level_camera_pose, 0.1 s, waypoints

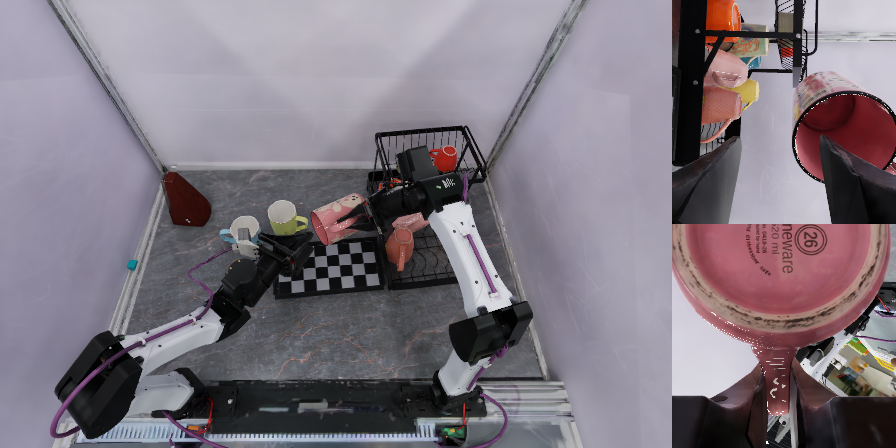R 21 655 417, -76 63 16, 39 63 -67, 13. L -71 747 416, 51 7 86, 5 -100 5, 58. Camera 981, 0 85 53, 100 0 0
R505664354424563516539563433013 L482687354551507586505400505058

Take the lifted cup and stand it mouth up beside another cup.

R505665355424564516539563432000 L485684356549504587503400502058
